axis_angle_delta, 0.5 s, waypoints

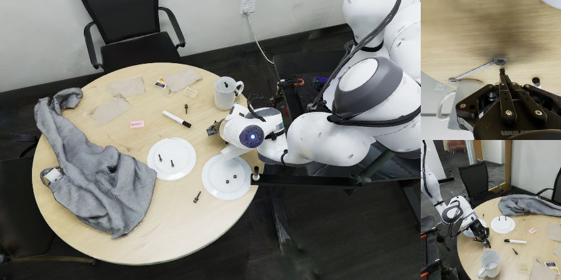R 418 -94 35, 16 -66 -73, 97 26 -2, 5. Camera 546 524 925, -9 -53 -85, -99 16 0

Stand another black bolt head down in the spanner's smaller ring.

position: 0.8 0.1 0.0; rotation: -0.07 -0.93 0.35 0.9; gripper: 0.0
